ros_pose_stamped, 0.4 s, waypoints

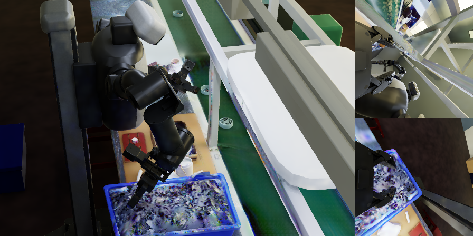R -6 -365 129, -43 26 -86, 50 87 2, 69. L 312 198 257, 11 -84 53, -79 24 56, 80. Camera -136 -1942 1543, 15 82 -56, 98 -18 0
right_pose: {position: {x: -0.0061, y: -0.3649, z: 0.1290}, orientation: {x: -0.246, y: -0.934, z: -0.074, w: 0.251}}
right_gripper: {position: 0.0689}
left_pose: {position: {x: 0.3118, y: 0.1977, z: 0.2571}, orientation: {x: 0.454, y: -0.172, z: 0.415, w: 0.769}}
left_gripper: {position: 0.0797}

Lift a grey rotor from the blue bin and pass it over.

right_pose: {position: {x: -0.0207, y: -0.3572, z: 0.0969}, orientation: {x: -0.244, y: -0.932, z: -0.082, w: 0.256}}
right_gripper: {position: 0.0679}
left_pose: {position: {x: 0.3124, y: 0.1986, z: 0.2577}, orientation: {x: 0.458, y: -0.172, z: 0.414, w: 0.767}}
left_gripper: {position: 0.0803}
